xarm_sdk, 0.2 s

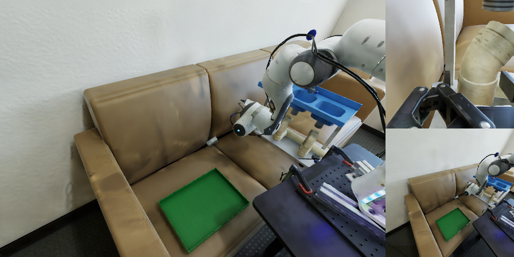R 628 -230 157, 36 -91 -21, -93 -37 -1, 66. Camera 29 642 820, 64 -40 -66, -47 -88 7
arm.set_servo_cartesian([628.4, -230.3, 156.8, -178.2, -78.1, -70.3])
arm.set_gripper_position(636)

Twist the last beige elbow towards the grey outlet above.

arm.set_servo_cartesian([625.4, -231.2, 150.2, -180.1, -78.0, -69.6])
arm.set_gripper_position(247)
